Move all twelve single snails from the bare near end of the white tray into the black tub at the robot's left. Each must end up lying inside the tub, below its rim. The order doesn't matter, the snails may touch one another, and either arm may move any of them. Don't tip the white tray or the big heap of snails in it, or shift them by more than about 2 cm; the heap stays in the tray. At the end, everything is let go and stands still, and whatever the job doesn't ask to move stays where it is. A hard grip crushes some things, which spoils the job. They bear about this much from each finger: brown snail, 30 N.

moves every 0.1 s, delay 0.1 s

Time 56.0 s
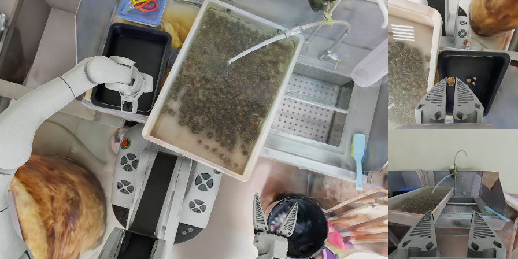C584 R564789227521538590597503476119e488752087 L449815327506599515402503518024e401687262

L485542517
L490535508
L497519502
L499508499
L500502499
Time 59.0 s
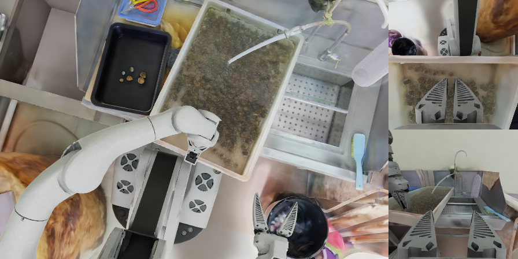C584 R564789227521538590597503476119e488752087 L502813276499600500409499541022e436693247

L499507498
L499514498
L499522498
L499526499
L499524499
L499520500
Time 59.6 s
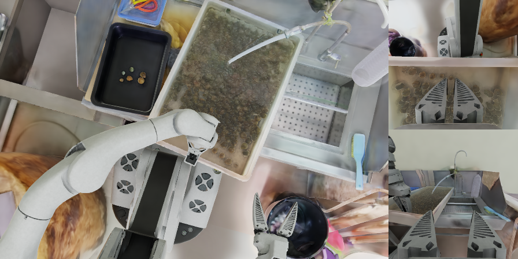C584 R564789227521538590597503476119e488752087 L502823275499600500408500540022e437698247

L499511501
L499505501
L500501501
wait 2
L499501502
L499501502
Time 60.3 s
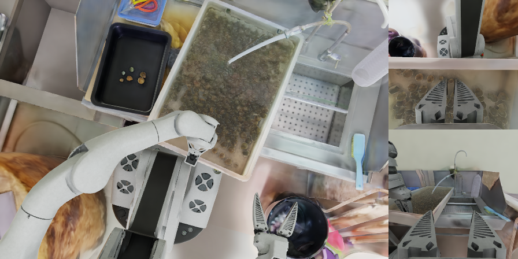C584 R564789227521538590597503476119e488752087 L501825275499600500408499540022e438700247

hold
hold
hold
L500500500500501500490
L500500500500501500490
L500500499500500500495
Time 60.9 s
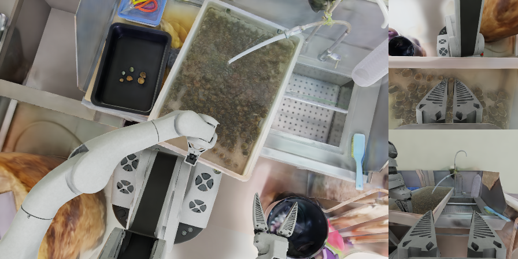C584 R564789227521538590597503476119e488752087 L501825275499600500409499540016e438700246

hold
hold
hold
L500500500499500500507
hold
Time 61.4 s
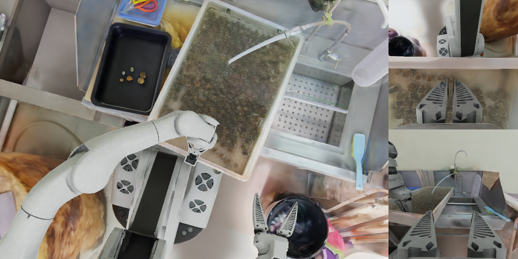C584 R564789227521538590597503476119e488752087 L501825275499600500408499540016e438700247

hold
L500500498
L500500498
L500500498
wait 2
L498486500
L496473501
L490453510501499499500
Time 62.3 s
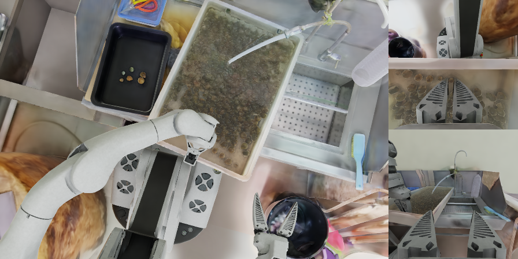C584 R564789227521538590597503476119e488752087 L500821274499600499409499541016e435696248

L483441517
L471441527503497499500
L462448531502498499500
L452464536502497499500
L445479539502497499500
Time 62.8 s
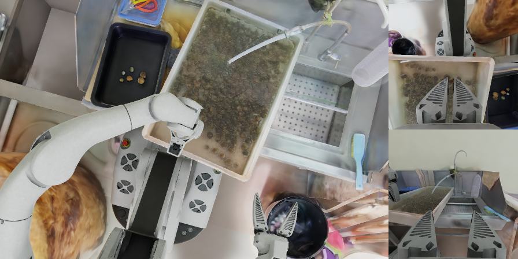C584 R564789227521538590597503476119e488752087 L484798285500600500408500538016e420680253

L442490540502497499500
L442496540
L442502539501498499500
L442506538501497499500
L442511537501497500500
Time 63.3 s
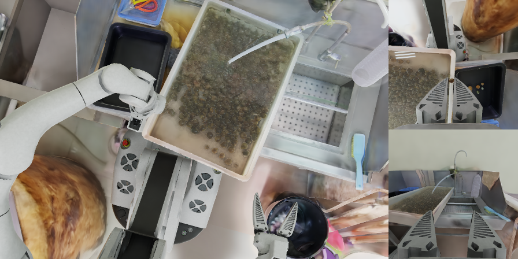C584 R564789227521538590597503476119e488752087 L453798306500600503406499535016e401678259

L443516536501497500500
L446525534
L448532532500498499500
L459544525500497499500e488534510
L468553520500497500500
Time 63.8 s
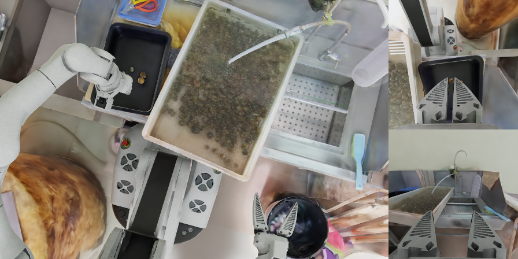C584 R564789227521538590597503476119e488752087 L429813324501600506405499531016e393688263

L479549510
L489539504
L497520502
L500507500
hold
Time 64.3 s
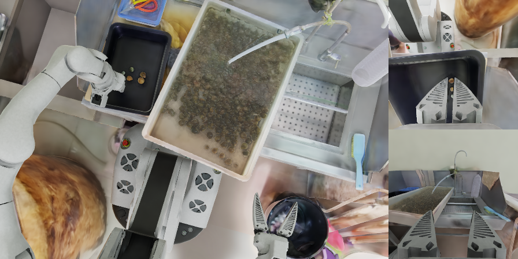C584 R564789227521538590597503476119e488752087 L424826326500600505405499530016e394698265

hold
hold
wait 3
L500498500500500500514
L500498500500500500513
L504488497500500499509
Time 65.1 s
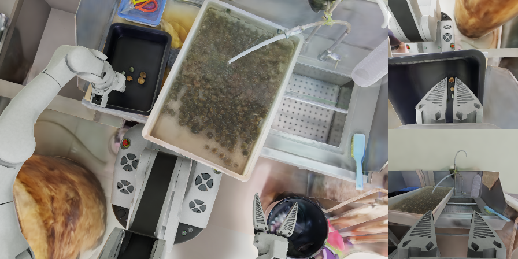C584 R564789227521538590597503476119e488752087 L424826326500600505405499530027e394697265

L507478495
L519465490
L529457484500501499500
L537459479
L542465476500501500500
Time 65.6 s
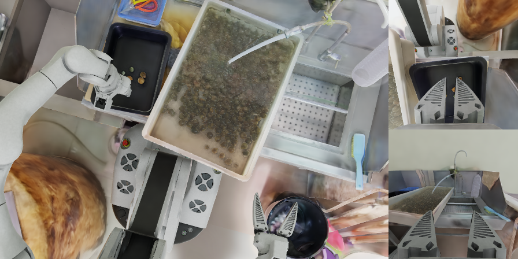C584 R564789227521538590597503476119e488752087 L438809316502600503405501532028e393687263

L547471473500502500500
L549475472500502500500
L551480470500502499500
L552482470e522490494
L553487469499502500495
